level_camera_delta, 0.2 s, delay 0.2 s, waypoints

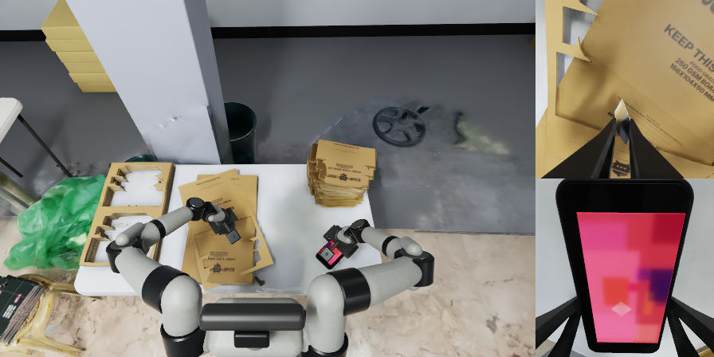R 268 1206 429, -1 100 0, -69 0 72, 80. L -172 1160 484, 17 98 -6, -82 11 -56, 13. Camera 1260, -1 85 53, 100 1 0

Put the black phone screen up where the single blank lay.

R517501494500496500489 L515502501499502500487
